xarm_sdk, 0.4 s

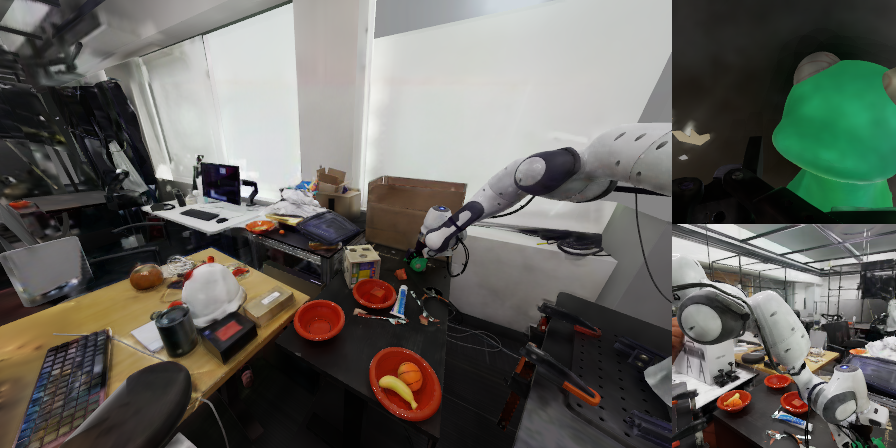R 676 -348 29, 23 -13 -96, 50 87 0, 88. Camera 250 592 616, 70 -62 -37, -66 -75 1
arm.set_servo_cartesian([676.3, -348.1, 28.7, -179.9, 15.5, 150.2])
arm.set_gripper_position(850)

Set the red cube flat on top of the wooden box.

arm.set_servo_cartesian([675.0, -324.5, 103.3, -179.8, 16.0, 147.2])
